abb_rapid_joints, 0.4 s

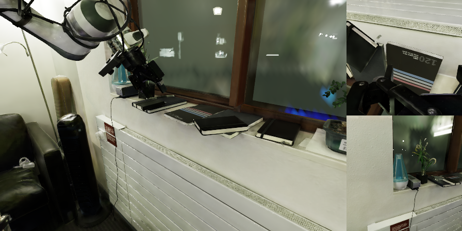R joints 4 -3 1 -122 -34 135 28, 614 -21 95, 35 -37 -86, 8 93 -37, 88. Camera 189 -489 250, 69 64 -34, 68 -74 -2
MoveAbsJ [3.6,-2.8,1.0,-121.9,-33.9,134.7,27.6], vmax, fine, tool0;
g_MoveTo 87.6;

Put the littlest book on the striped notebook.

MoveAbsJ [5.4,7.0,3.8,-108.1,-7.8,129.8,23.7], vmax, fine, tool0;
